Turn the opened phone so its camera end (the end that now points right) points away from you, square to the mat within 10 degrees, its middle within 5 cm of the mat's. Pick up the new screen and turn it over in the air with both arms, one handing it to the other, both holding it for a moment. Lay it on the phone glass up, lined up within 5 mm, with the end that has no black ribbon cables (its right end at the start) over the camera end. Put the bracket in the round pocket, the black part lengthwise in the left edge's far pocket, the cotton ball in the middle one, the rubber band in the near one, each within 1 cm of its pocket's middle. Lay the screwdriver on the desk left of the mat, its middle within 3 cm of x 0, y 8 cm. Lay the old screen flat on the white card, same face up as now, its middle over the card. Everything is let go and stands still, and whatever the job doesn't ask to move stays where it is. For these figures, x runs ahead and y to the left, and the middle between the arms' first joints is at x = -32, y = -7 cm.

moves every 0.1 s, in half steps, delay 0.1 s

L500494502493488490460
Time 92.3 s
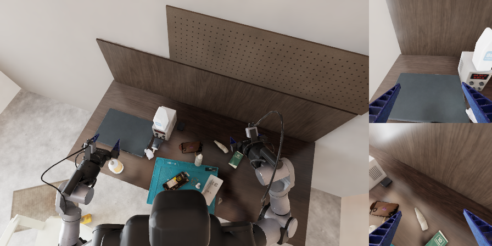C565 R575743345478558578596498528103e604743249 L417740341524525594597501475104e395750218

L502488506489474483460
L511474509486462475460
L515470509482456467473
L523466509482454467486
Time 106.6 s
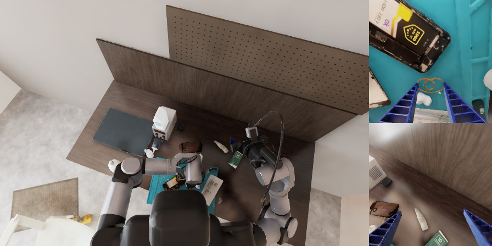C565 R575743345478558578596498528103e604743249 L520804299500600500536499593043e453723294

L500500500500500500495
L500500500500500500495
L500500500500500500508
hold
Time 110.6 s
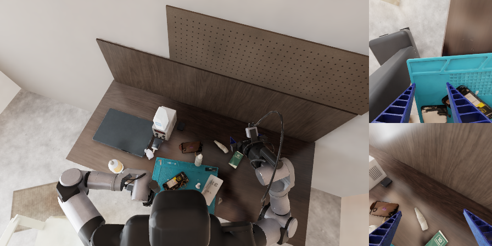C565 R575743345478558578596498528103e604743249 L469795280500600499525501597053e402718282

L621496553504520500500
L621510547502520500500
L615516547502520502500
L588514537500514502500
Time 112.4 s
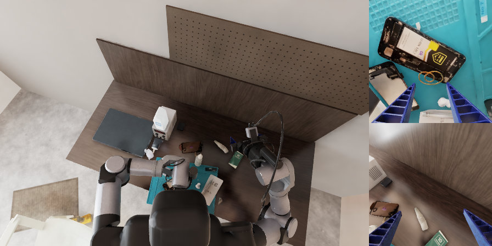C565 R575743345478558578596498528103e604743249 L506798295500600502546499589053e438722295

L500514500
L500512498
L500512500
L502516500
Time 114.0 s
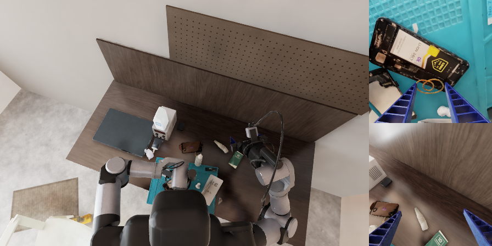C565 R575743345478558578596498528103e604743249 L506802295501600504544496589047e438724294

L500502498500500500495
L500502500500500500495
L500502498500500500495
L500500498500500500495
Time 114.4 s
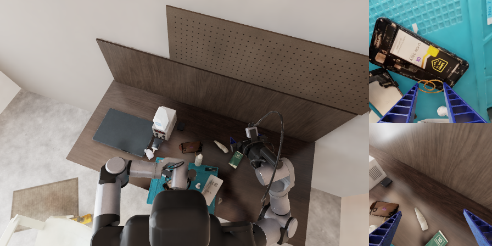C565 R575743345478558578596498528103e604743249 L506802295502600504544496589043e438724294

L500500500500500500495
L500502500500500500508
hold
L490478497500496500500
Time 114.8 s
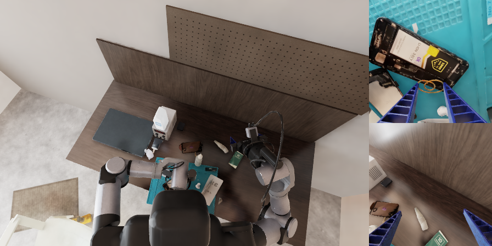C565 R575743345478558578596498528103e604743249 L506802295502600504544496589043e437724294

L480456493500492500500
L443448481500488498500
L410454467500484498500
L385478457500482500500
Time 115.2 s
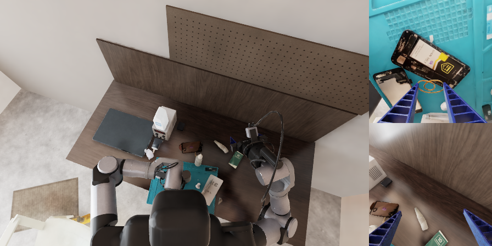C565 R575743345478558578596498528103e604743249 L497795293501600504537496593043e428721293

L383496453500482498500
L381510451498482498500
L385514453498482498500
L412512463500486500500
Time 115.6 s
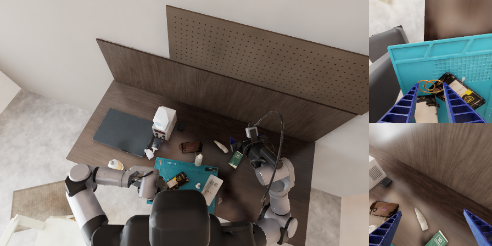C565 R575743345478558578596498528103e604743249 L471795284501600504524496597043e405718284

L436510472500490500500e441498446
L473504486e470506470
L494500496
L504496504
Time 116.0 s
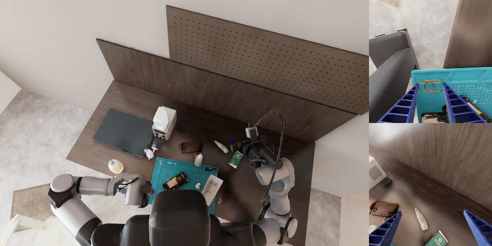C565 R575743345478558578596498528103e604743249 L460797279500600503517497598043e393717275

L502498502
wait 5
L502514502
L502528504
L500532500
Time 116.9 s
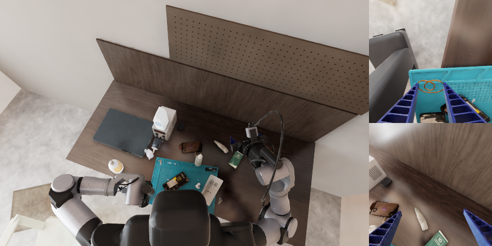C565 R575743345478558578596498528103e604743249 L461798280501600504518496598043e393718275

L498528500
L498516498498500500514
L500506498498500500511
L500502500500500500506
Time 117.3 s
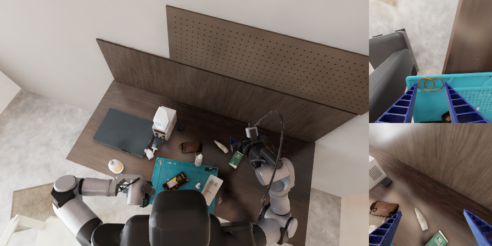C565 R575743345478558578596498528103e604743249 L461802280501600504518496598050e393720274

L500500500
hold
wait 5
L506486500500514502500
L512470501502526502500
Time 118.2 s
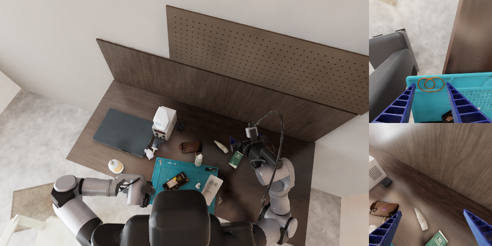C565 R575743345478558578596498528103e604743249 L461802280500600503520497598053e394720275

L537458512506544502495
L559452516508558504495
L577464521510564503495
L582480525510566503495
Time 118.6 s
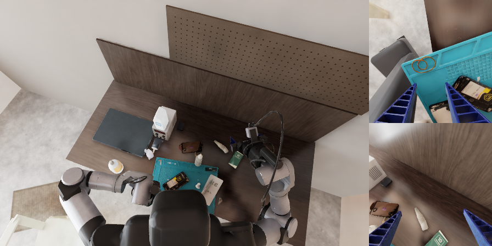C565 R575743345478558578596498528103e604743249 L470794281500600507552494585049e403718283

L583494521508566506495
L584500523508564506495
L584504523508564506495
L584504523508562506495
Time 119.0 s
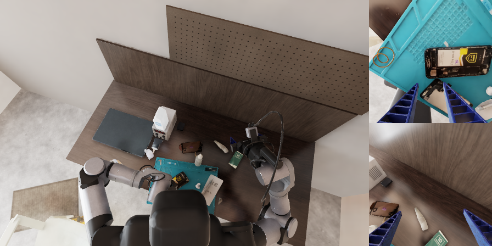C565 R575743345478558578596498528103e604743249 L487793285502599512587492549042e422718292

L585506521508562506495
L586508523508564506495
L584508523508564506495
L584508523508562506500
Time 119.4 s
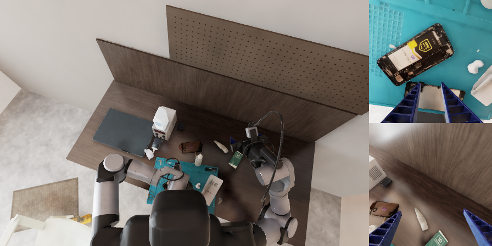C565 R575743345478558578596498528103e604743249 L505794289505599516600494502035e439716296

L583510521506562506500
L581510521506560504500
L563508518506544504500
L545506513504532504500
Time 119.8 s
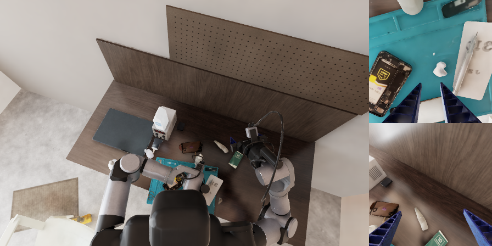C565 R575743345478558578596498528103e604743249 L522796292510598517591498458033e453714296

L522504507502516502500
L506500504
hold
hold
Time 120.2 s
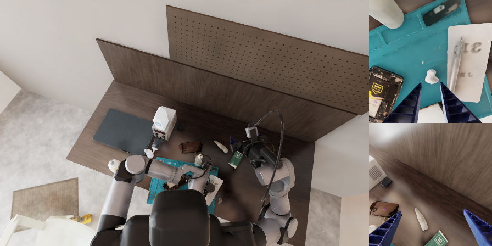C565 R575743345478558578596498528103e604743249 L526797293510598517586500449033e458714295

hold
L504514506502502500500
L507528510502504500500
L502532506
L500530502
L500518500500500500495
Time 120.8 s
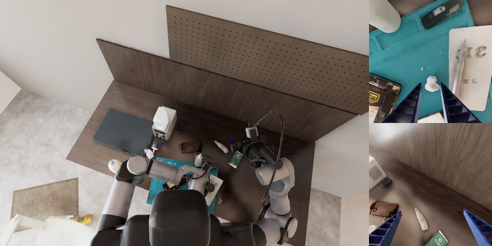C565 R575743345478558578596498528103e604743249 L527801295511598518585500448033e459716294

L500506498500500500495
L500500500500500498495
L500502500500500500495
L500502500500500500495
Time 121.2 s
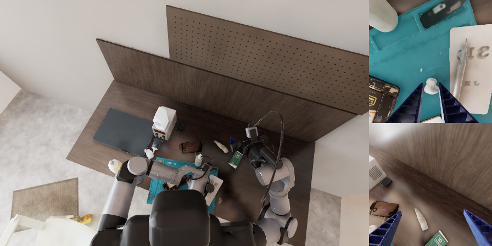C565 R575743345478558578596498528103e604743249 L527803295511598518585500448027e459717294

L500500500500500500495
L500500500500500500495
L500500500500500500495
L500500500500500500495
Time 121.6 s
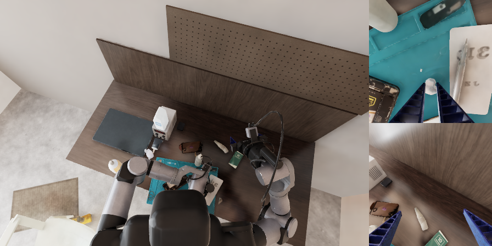C565 R575743345478558578596498528103e604743249 L527803295511598518585500448020e459717294

L500500500500500500495
L500500500500500500495
L500500500500500500495
L500500500500500500495
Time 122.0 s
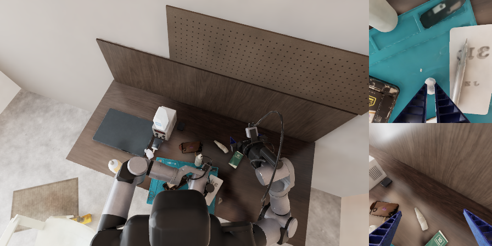C565 R575743345478558578596498528103e604743249 L527803295511598518585500448014e459717294

L500500500500500500495
L500500500500500500495
L500500500500500500508
hold
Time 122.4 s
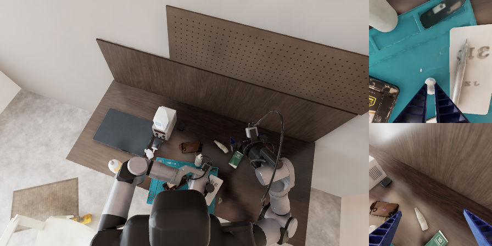C565 R575743345478558578596498528103e604743249 L527803295511598518585500448014e459717294

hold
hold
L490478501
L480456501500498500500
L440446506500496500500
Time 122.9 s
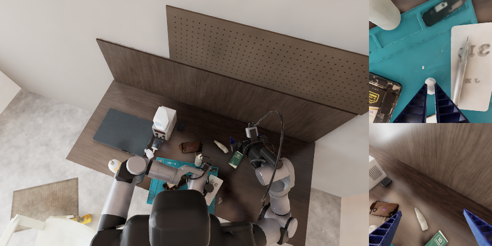C565 R575743345478558578596498528103e604743249 L525801295511598518586500448013e456716295

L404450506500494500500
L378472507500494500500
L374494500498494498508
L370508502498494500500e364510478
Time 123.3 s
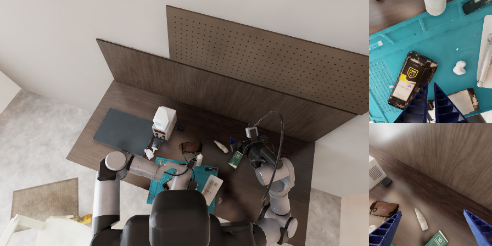C565 R575743345478558578596498528103e604743249 L504793297510598519588500452011e437710297

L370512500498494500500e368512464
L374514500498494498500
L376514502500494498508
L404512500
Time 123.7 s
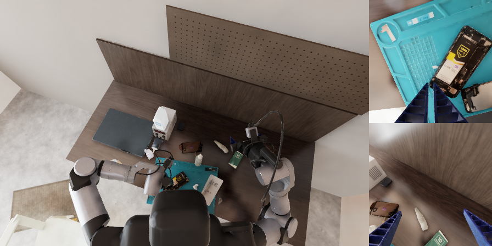C565 R575743345478558578596498528103e604743249 L477795299509598519590500456010e411710290

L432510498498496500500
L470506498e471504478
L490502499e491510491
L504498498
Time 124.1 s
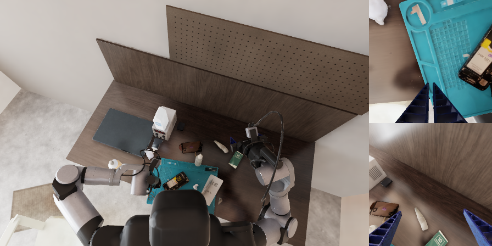C565 R575743345478558578596498528103e604743249 L465797299509598519591500459009e399708282

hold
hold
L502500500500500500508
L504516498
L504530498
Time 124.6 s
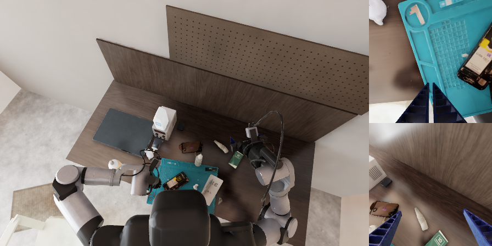C565 R575743345478558578596498528103e604743249 L466797299509598519591500458008e399709282

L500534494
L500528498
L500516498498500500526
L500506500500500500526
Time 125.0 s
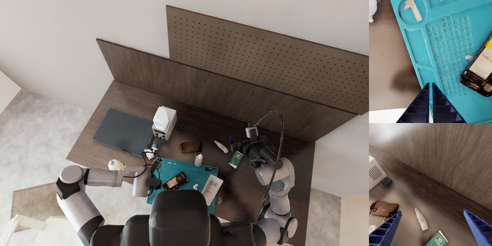C565 R575743345478558578596498528103e604743249 L466802298509598519591500458012e400712282

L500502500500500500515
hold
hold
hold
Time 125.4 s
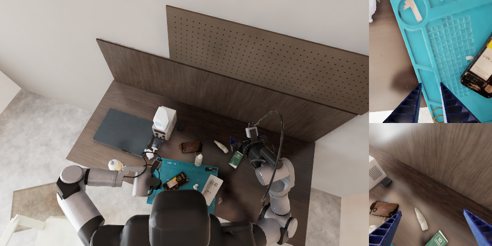C565 R575743345478558578596498528103e604743249 L466803298509598519591500458032e400713283

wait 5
L508480500
L516460499500504500500
L560448500502510500500
L594448496502512500500
L618468495502514498500
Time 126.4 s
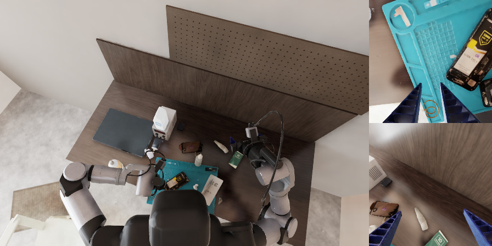C565 R575743345478558578596498528103e604743249 L474796296509598517589500455032e407712287

L620490499502514500500e611536541
L624504494502512500500e620544529
L624508494502510500500
L618512495502512500500
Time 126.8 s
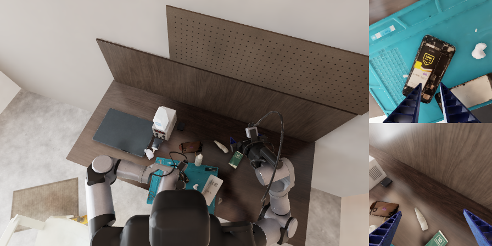C565 R575743345478558578596498528103e604743249 L500794294511598517584499446032e429717294

L616514497502512500500
L588512499502508500500
L562508500502504500500
L528504504
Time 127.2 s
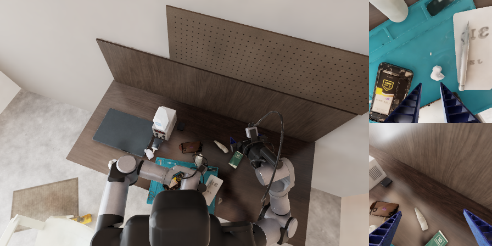C565 R575743345478558578596498528103e604743249 L520797293513598516580499440032e449720295

L508500504
L498498506
L498498504
L498498504
L498498504
hold
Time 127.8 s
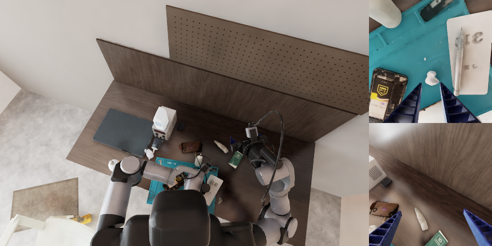C565 R575743345478558578596498528103e604743249 L523797293513598517580500440032e453720294

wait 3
L502516502500502500500
L504530504
L502536500
L502532498
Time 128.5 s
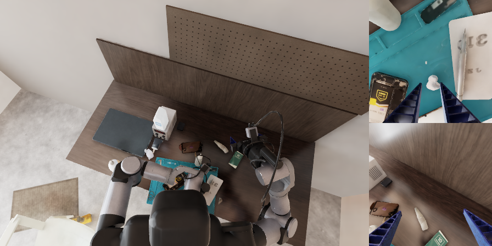C565 R575743345478558578596498528103e604743249 L523800294513598517579500439032e453721294

L500520496498500500495
L500508496498502500495
L502502498498500500495
L502502498498500500495
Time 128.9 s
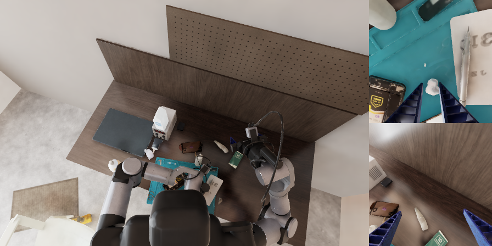C565 R575743345478558578596498528103e604743249 L523803294513598517579500439028e453723294

L502502498500500500495
L502502496500500500495
L502502498500500500495
L500500498500500500495
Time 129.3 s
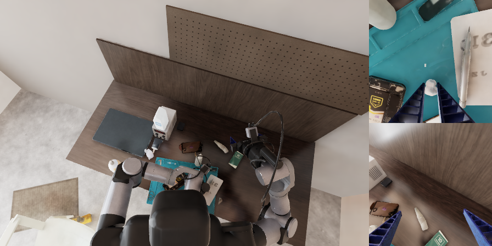C565 R575743345478558578596498528103e604743249 L523803294513598517579500439021e453723294

L500500498500500500495
L500500500500500500495
L500502500500500500495
L500500500500500500495
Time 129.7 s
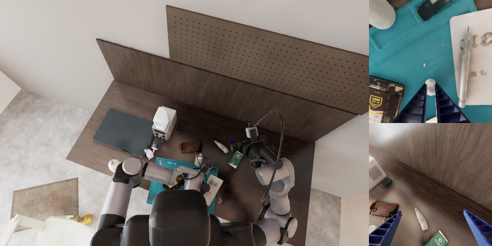C565 R575743345478558578596498528103e604743249 L523803294513598517579500439014e453723294

L500500500500500500495
L500500500500500500495
L500500500500500500495
L500500500500500500508
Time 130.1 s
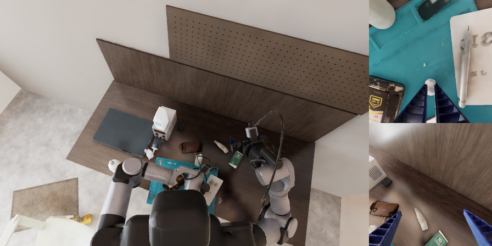C565 R575743345478558578596498528103e604743249 L523803294513598517579500439013e453723294

hold
hold
hold
L492478500500498500500
L484458501500494500500
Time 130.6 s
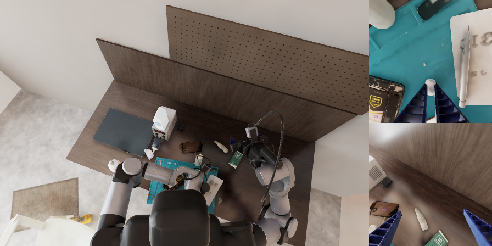C565 R575743345478558578596498528103e604743249 L523803294513598516579500439013e452722294

L444446507500490500500
L410444509500490500500
L387468513500488500500
L380492507500488500500
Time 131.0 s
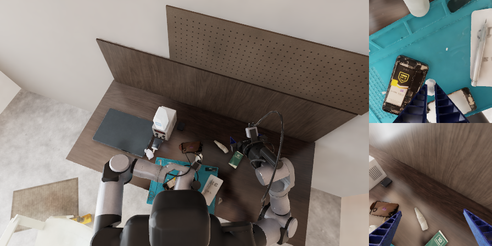C565 R575743345478558578596498528103e604743249 L509793295511598517583500445013e440718295

L374506506500488500500
L374510504500488500500e373506460
L376514504498488500500e377506447
L380516505498486500500
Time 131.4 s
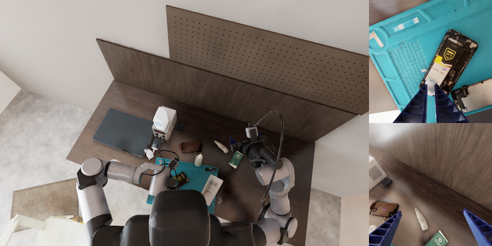C565 R575743345478558578596498528103e604743249 L483794298509598518588500453013e415717290

L410512505500490500500
L436508502500494500500
L470502500
L490500501
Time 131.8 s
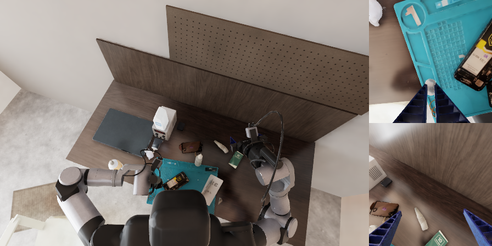C565 R575743345478558578596498528103e604743249 L466797298508598518591500459013e399715281

hold
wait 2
L502514502
L502530502
L498534496
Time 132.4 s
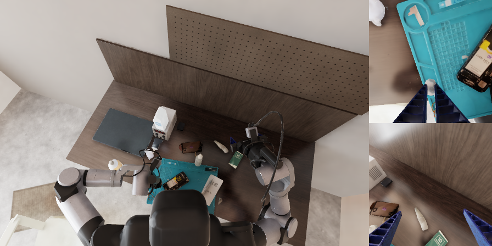C565 R575743345478558578596498528103e604743249 L466798299509598519591500459013e399715281

L498528496
L500516498500500500520
L500506498500500500520
L498502500500498500512
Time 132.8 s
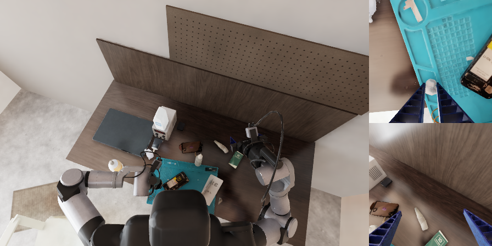C565 R575743345478558578596498528103e604743249 L466803299509598519591500459026e399718280

hold
hold
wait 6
L508480500500502498500
L518458497500506498500
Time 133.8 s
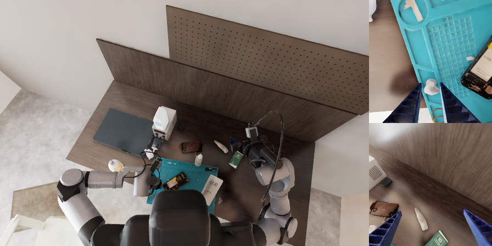C565 R575743345478558578596498528103e604743249 L466802298509598519591500459032e400718281

L560446496504510496500
L596448492504512494500
L621468485502514494500
L624486488502514494500e605538542
